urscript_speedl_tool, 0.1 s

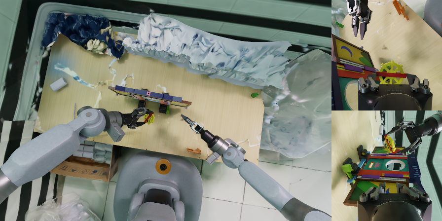R 75 813 23, -75 13 65, -12 -99 7, 25. L -95 826 18, 58 81 8, -55 46 -70, 73. Camera 987, -1 100 6, 100 1 0

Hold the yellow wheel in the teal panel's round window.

speedl(in_tool([0.157, 0.034, 0.139, 0.55, 0.61, -0.38]), a=5) # right
rq_move(190) # right
speedl(in_tool([0.000, 0.000, 0.000, 0.00, 0.00, 0.00]), a=5) # left
rq_move(174) # left
